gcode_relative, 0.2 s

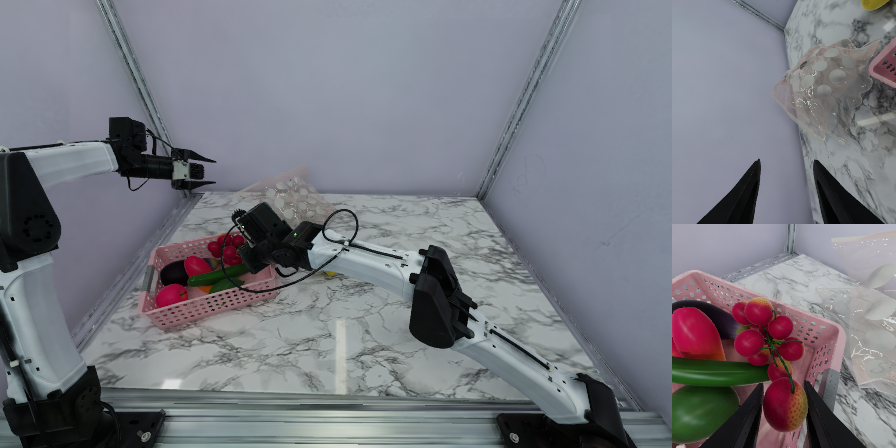R 360 206 94, 55 57 -61, 73 -68 2, 37. L 536 343 225, 53 -76 -38, -50 8 -86, 55. Camera -90 2 574, 76 -1 -65, 0 -100 2

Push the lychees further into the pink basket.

T1 G91 G1 X-0.1 Y0.0 Z-0.6 A-0.3 B0.0 C-0.1 S43.8
T2 G91 G1 X0.0 Y0.0 Z0.0 A0.0 B0.0 C0.0 S55.0
